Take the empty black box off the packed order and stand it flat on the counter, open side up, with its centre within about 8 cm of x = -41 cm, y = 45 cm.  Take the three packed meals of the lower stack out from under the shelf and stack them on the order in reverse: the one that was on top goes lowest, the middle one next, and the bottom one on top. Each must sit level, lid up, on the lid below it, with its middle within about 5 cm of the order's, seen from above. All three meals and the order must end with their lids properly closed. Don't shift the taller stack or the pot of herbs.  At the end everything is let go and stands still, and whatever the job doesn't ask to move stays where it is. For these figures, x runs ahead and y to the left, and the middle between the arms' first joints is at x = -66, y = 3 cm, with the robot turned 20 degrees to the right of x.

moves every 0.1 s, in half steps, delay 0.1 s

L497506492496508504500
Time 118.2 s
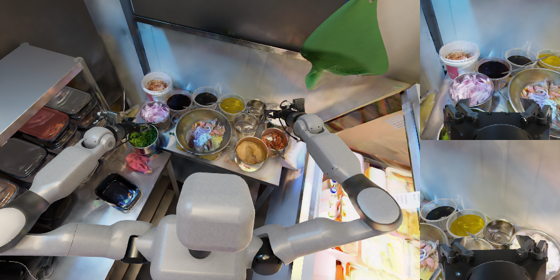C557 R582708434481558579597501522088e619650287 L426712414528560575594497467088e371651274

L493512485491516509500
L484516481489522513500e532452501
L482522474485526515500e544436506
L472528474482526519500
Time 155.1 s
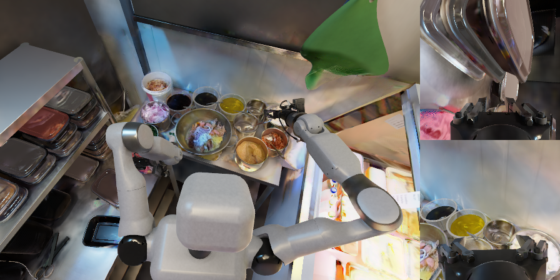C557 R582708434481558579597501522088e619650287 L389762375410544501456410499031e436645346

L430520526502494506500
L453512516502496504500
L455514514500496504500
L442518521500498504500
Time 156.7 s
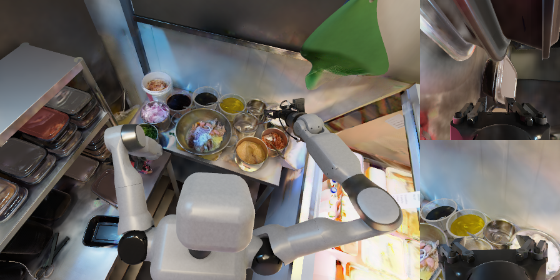C557 R582708434481558579597501522088e619650287 L361771384408539496462408497031e428658352

L488502501
L494500500
hold
hold
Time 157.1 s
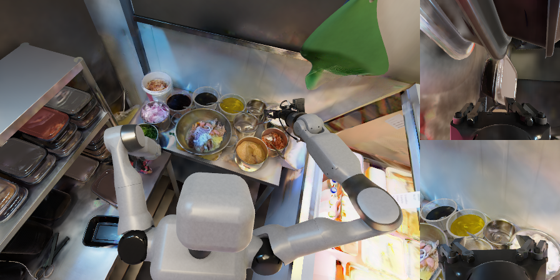C557 R582708434481558579597501522088e619650287 L360771384408538496462408497031e427659353

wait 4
L484506499
L470512500
L464514495
L466514497
L472510498
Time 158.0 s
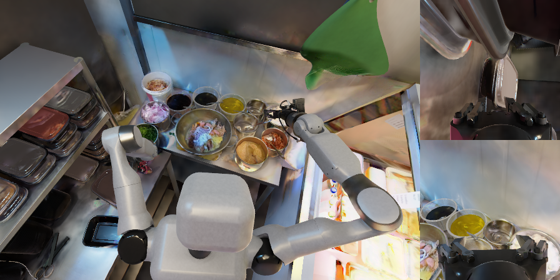C557 R582708434481558579597501522088e619650287 L354773384408538496462408497031e424661353

L478508498
L486506499
L490504499
L496502500500500502469
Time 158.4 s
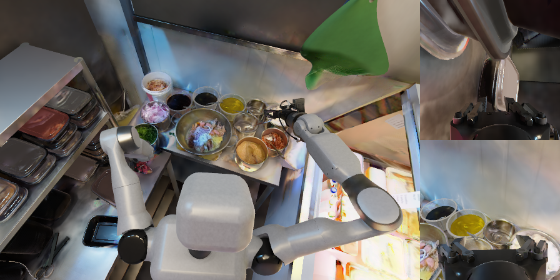C557 R582708434481558579597501522088e619650287 L350775383408538496462408497031e423663353

L500500500500500502469
L502500500500500500479
L502498502502498500490
L502498502502500500490
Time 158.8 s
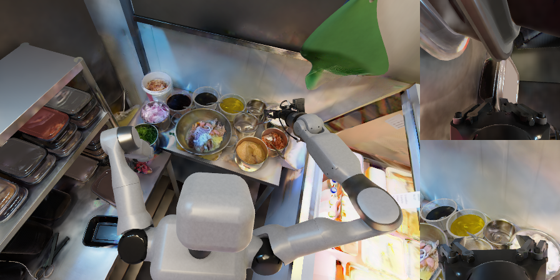C557 R582708434481558579597501522088e619650287 L350775383407538496462407497011e423663353

L502500500500500500490
L502490500500500502490
L500480500500500504490
L500462500499500508490
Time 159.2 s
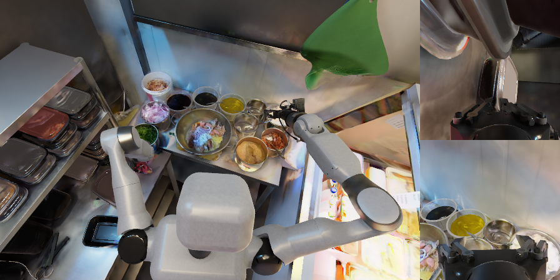C557 R582708434481558579597501522088e619650287 L350773384407537496463407496010e423662353

L500452498499500510490
L500434500499500512491
L498418500499500516492
L498410502499500518492
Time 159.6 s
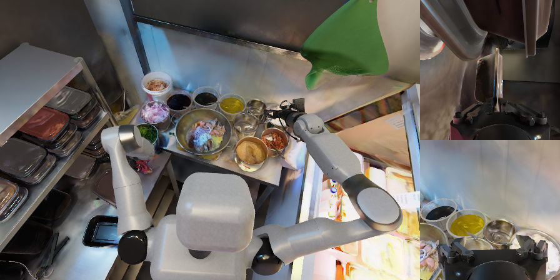C557 R582708434481558579597501522088e619650287 L350759383404528495473404498007e428657351

L498408500499500518493e543464489
L498440500501500512493e533476493
L498474502
L496494498
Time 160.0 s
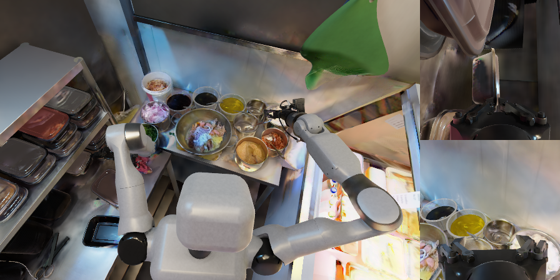C557 R582708434481558579597501522088e619650287 L351751383403522496478402498007e432653350

L496494500
L496494500
L496494500
L498496500
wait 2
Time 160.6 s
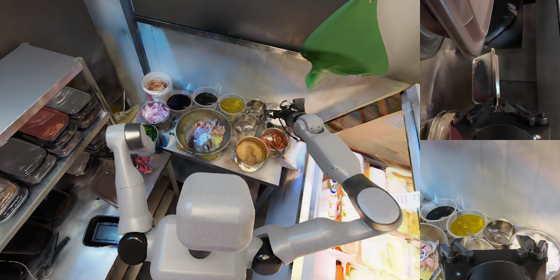C557 R582708434481558579597501522088e619650287 L350750383402521495479402498007e432651349

hold
L509488487500500498494
L518476473500502496494
L537456459500504494494
L552444448499504492494
L565436445499506490494
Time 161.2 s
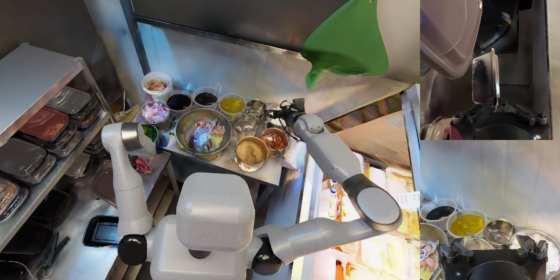C557 R582708434481558579597501522088e619650287 L356742376403525497475403498007e433641341

L569434445501508490494
L573434446501508488494
L574436448499508488494
L576436452499510490494
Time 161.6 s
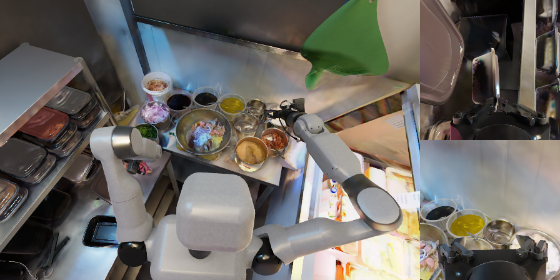C557 R582708434481558579597501522088e619650287 L372728363406533502467406499007e437624321

L578438452501510490494e505440390
L578440450501510490494e499448384
L580444452501512488494
L572454458501510492494
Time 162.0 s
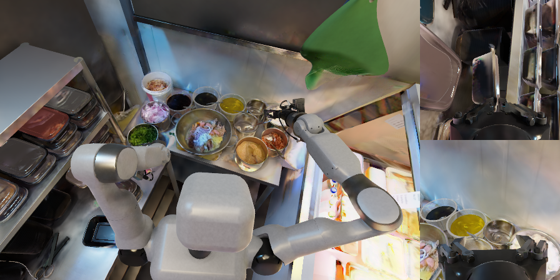C557 R582708434481558579597501522088e619650287 L385718354408539506461408501007e439615303

L563462465500508494494
L557468467498508494494e500486426
L559476467500508494494e496490431
L561488463500508494494
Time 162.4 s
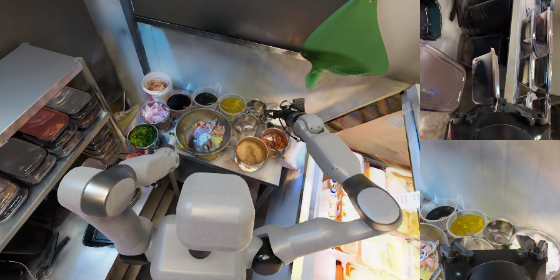C557 R582708434481558579597501522088e619650287 L397712346411544509456410503007e442611287

L546492472500506496494
L527504486
L521520490500504500494e490502519
L525534492e491504539
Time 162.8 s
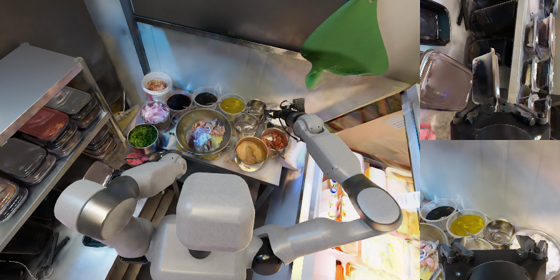C557 R582708434481558579597501522088e619650287 L404712341411545512455411503007e444610282

L531542494496502498494
L538550497
L543558495498502496494
L541564495497502494494e514516575
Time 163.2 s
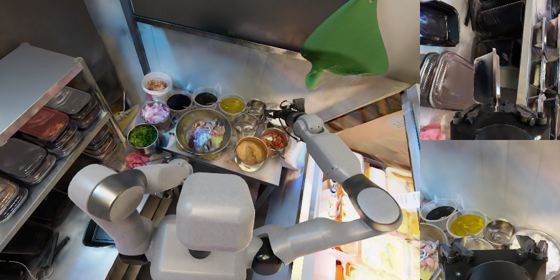C557 R582708434481558579597501522088e619650287 L410720341412545513455411503007e447612292

L535562495497502494493e500520578
L529558494497500494493
L518536495
L514532495
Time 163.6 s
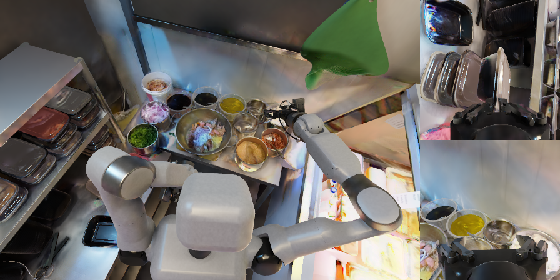C557 R582708434481558579597501522088e619650287 L414729340412546513454411504009e449614304

L514534495e488516545
L514534495e484518547
L512530497497502494491
L512526499
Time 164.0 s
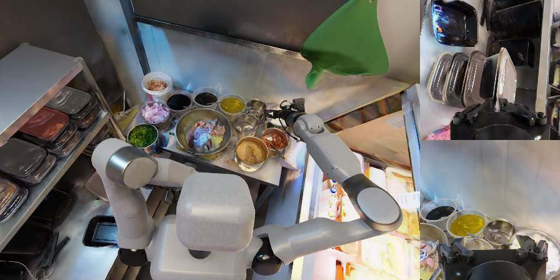C557 R582708434481558579597501522088e619650287 L415734340413547513453412504010e449617310

L510524497
L510524497
L510524497e493514532
L510520499e486512529
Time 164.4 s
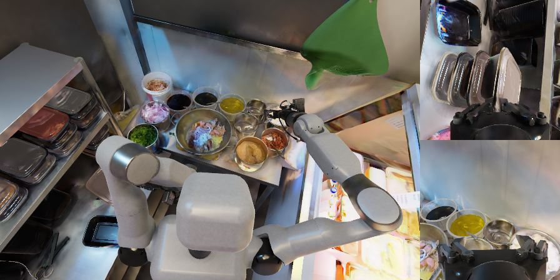C557 R582708434481558579597501522088e619650287 L416736340413547513453412504010e449618313

L508516499496500496522
L508512499498500496522
L506508498498500498519
L506506498498500498505
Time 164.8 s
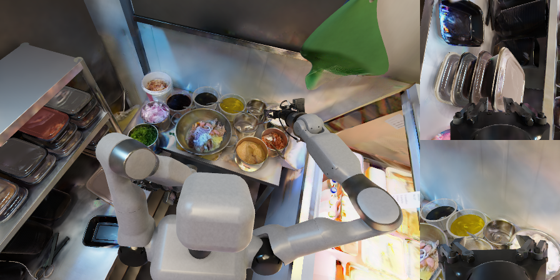C557 R582708434481558579597501522088e619650287 L417737340413548512453412505031e448619316

L504506498
L504506498
L504506498
L502504500
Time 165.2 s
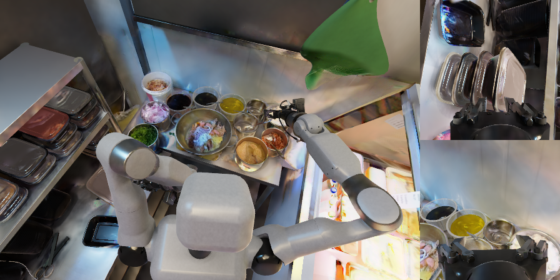C557 R582708434481558579597501522088e619650287 L417738340413548512452412505031e448620316

L502502500
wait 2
L519498514500500496500
L536496529501500490500
L545480544501500488500
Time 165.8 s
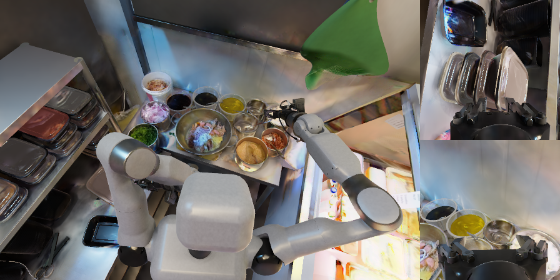C557 R582708434481558579597501522088e619650287 L421738342415551512449414506031e447619316

L542470546501500488500
L539468543501500488500
L522480526500500494500e506488474
L522458530503500492500e500480454
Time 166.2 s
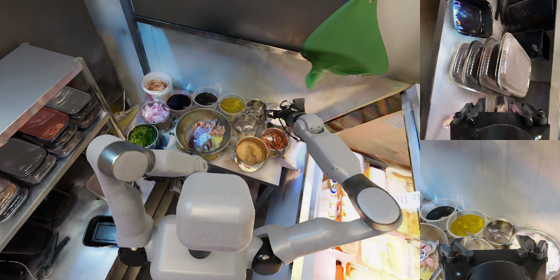C557 R582708434481558579597501522088e619650287 L428734349419558511443418507031e443617311

L527428538501500488500
L519444534503498490500
L507480515
Le507498493
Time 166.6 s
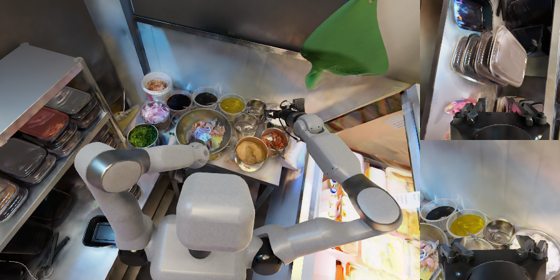C557 R582708434481558579597501522088e619650287 L431725354422562511438422507031e441615305

Le507498493
hold
hold
hold
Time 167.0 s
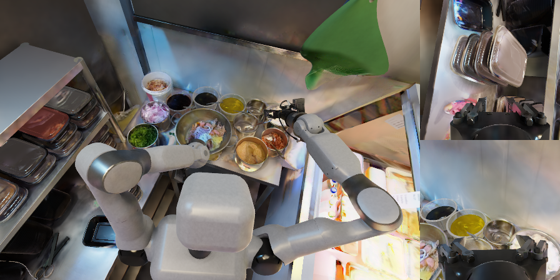C557 R582708434481558579597501522088e619650287 L431725354422562511439421507031e441615305

hold
hold
hold
hold
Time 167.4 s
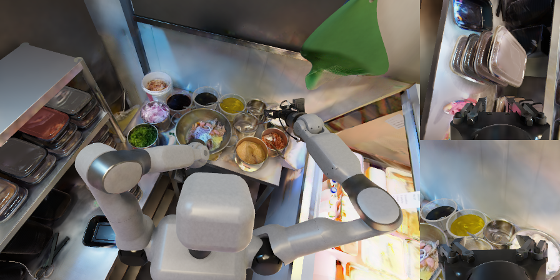C557 R582708434481558579597501522088e619650287 L431725354422562511439421507031e442615305

hold
hold
hold
hold
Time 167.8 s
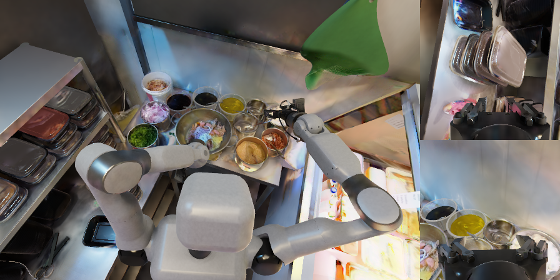C557 R582708434481558579597501522088e619650287 L431725354422562511439421507031e442615305

hold
hold
hold
hold
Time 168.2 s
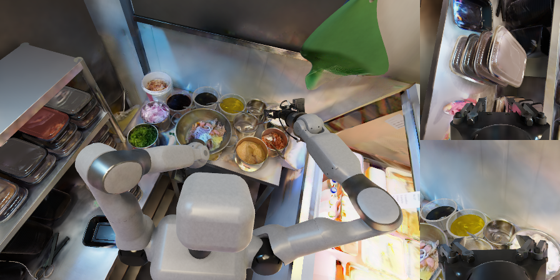C557 R582708434481558579597501522088e619650287 L431725354422562511439421507031e442615305

done
